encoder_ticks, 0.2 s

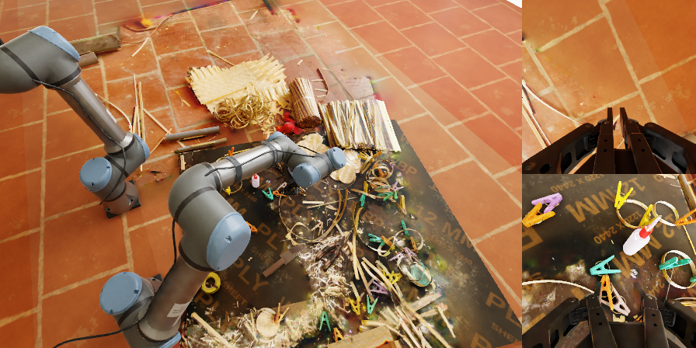R joints -74 -133 -71 -89 118 -155, 631 -52 62, -45 36 -82, 32 92 23, 46. L joints 30 -105 -80 -85 90 -121, -183 812 278, 0 0 -100, -86 50 0, 12. Camera 311 -507 1051, 23 47 -85, 89 -45 0
1206,537,1244,1038,3390,279,46,2388,854,1137,1076,3076,673,12

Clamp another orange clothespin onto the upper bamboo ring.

1156,498,1273,978,3470,157,46,2388,854,1137,1076,3076,673,11
